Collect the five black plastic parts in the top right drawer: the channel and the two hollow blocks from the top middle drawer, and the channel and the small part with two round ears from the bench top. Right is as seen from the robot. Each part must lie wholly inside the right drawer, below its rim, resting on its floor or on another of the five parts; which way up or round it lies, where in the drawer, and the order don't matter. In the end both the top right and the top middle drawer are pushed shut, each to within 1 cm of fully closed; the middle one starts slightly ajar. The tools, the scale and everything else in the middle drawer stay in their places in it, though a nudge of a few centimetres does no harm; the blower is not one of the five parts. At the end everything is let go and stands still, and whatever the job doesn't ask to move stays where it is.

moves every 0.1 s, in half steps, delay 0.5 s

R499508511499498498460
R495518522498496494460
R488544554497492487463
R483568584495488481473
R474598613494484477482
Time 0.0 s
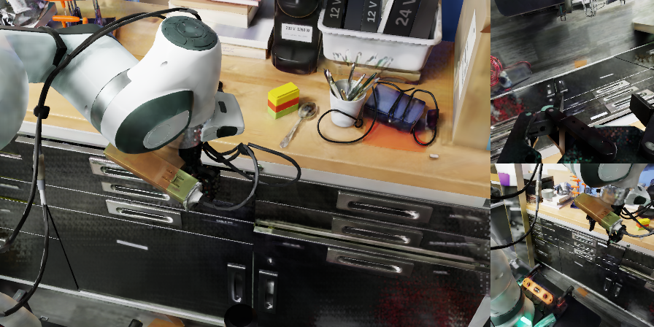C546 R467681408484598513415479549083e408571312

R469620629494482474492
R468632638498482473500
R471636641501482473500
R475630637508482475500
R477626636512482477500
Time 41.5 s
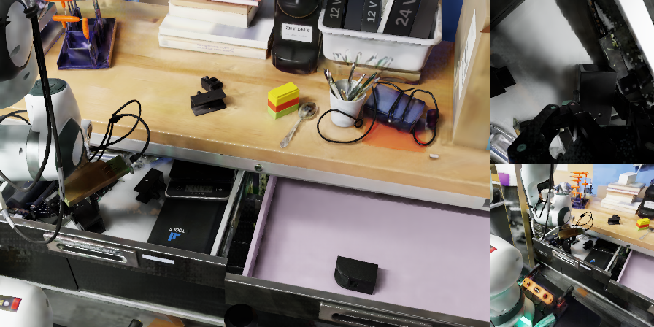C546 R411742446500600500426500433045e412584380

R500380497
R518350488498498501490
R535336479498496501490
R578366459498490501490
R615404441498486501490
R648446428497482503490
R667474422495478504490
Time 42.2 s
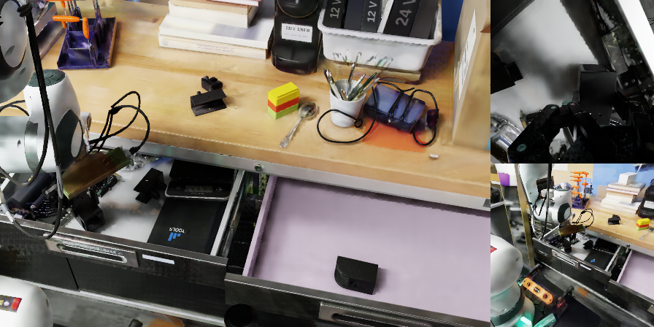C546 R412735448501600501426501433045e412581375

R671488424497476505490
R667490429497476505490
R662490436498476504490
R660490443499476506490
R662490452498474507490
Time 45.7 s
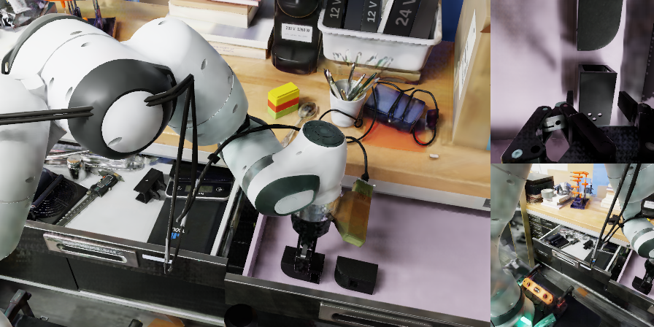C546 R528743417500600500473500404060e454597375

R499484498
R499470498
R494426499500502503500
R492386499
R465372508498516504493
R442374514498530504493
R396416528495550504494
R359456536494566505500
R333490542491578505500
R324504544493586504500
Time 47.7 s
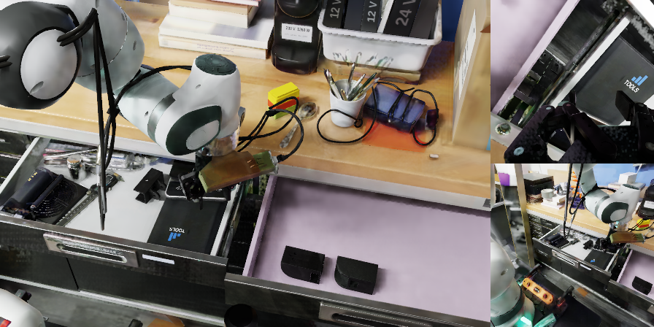C546 R478728444495600500407496462053e428584375

R423506530499560493500
R442508524499552493500
R466508518498538494500
R483506514498528494500
R498502510499518496500
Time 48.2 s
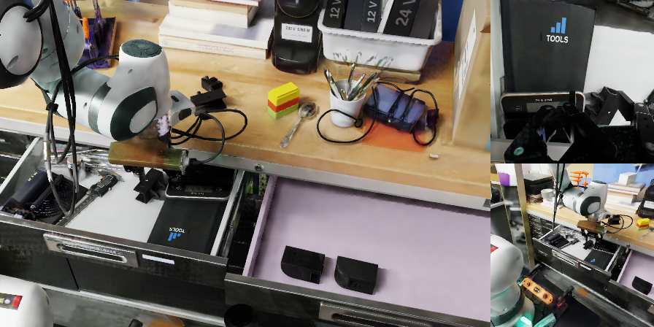C546 R446729457497600500402497519053e416583378

R507500505499512496500
R508500501499508496500
R508500501499508496500
R507500499499506496500
R506500501499506496500
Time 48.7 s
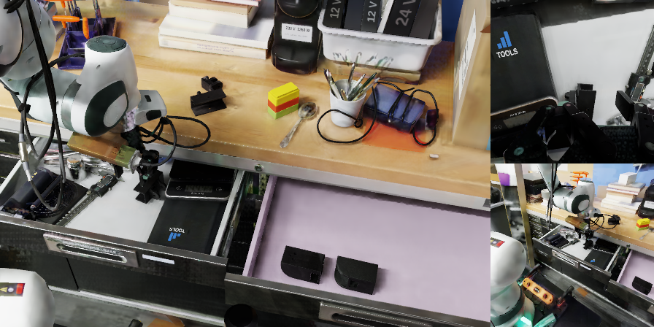C546 R436730461498600500408498539053e411584380

R504500499
hold
hold
R504500499
hold
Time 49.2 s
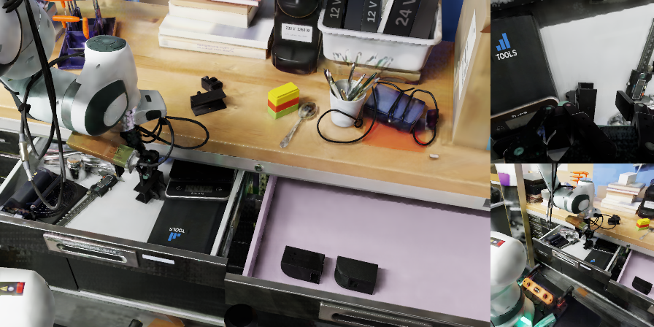C546 R437730461499600500410499543053e410584380

hold
hold
hold
hold
R500512500
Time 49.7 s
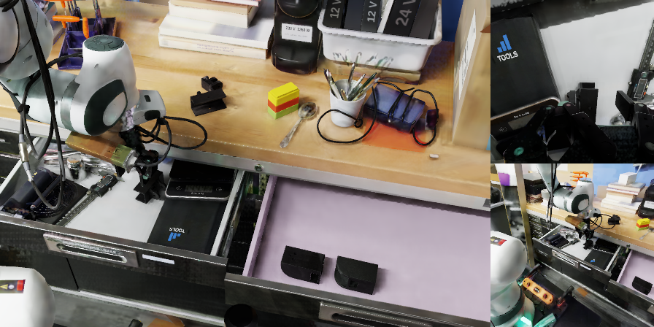C546 R437730461500600500410500544053e409585381

R500526500
R500548500
R498564501
R495572504
R494574505
R496564511
R500552516
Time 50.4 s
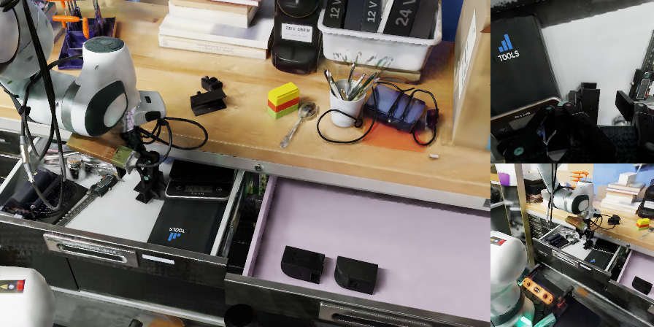C546 R438732461501600500410501544053e409586383

R501532517502498506500
R500516516502498506500
R497506513502498506500
R495502509502498506500
R492502506502498506500
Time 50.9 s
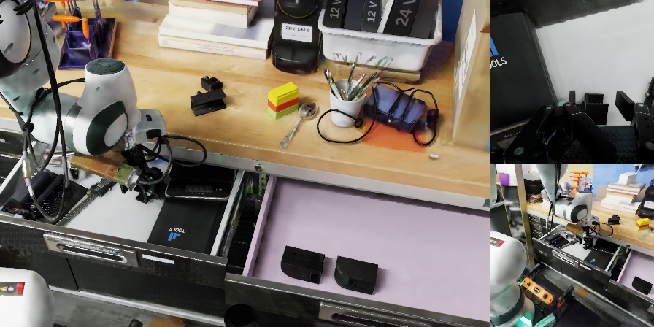C546 R438743460503600499411503545053e409591389

R494502505502498506500
R497502503
R498502501
R498502501500500503460
R497502503501500502460
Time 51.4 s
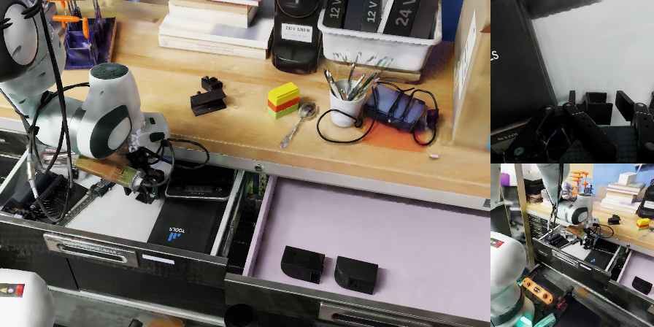C546 R439746462503600499411503545053e409594392

R498502501501500502460
R498502501501500502460
R501502502500500500468
R500502500500500500468
R500502500500500500468
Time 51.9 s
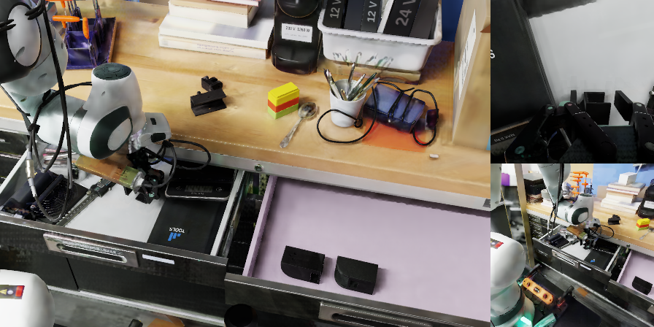C546 R438746463501600500410501544041e410594392

hold
R500488497
R499472496
R497432487
R497390477
R506358469
R513340459497500500490
R550362448496498501490
R588388440497496500490
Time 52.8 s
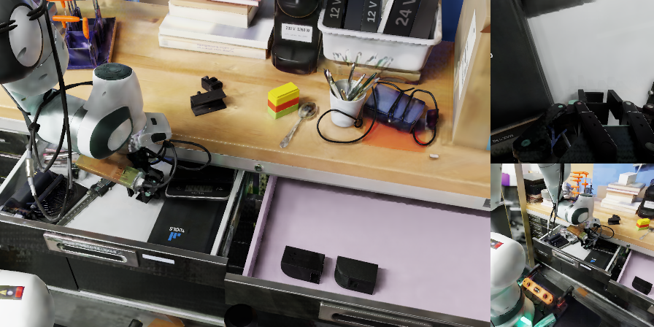C546 R438746463500600500410500544032e411593391

R630426432497494500490
R656460426496490501490
R671480424496488501490
R670490430494488502490
R666490441494488502490
